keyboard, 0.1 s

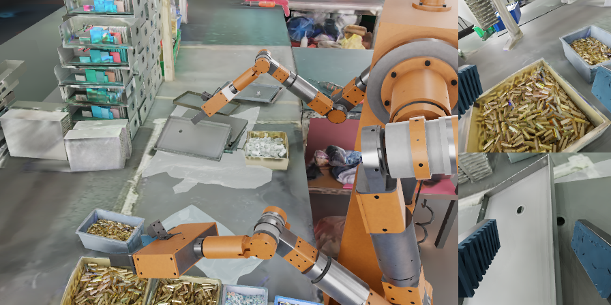R -105 665 1230, -71 69 13, 31 15 94, 57. L -197 616 579, -88 36 32, 44 32 84, 88. Camera 760, 0 55 83, 100 0 0

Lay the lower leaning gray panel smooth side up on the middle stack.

R> r4 w1 k6 j2 z17
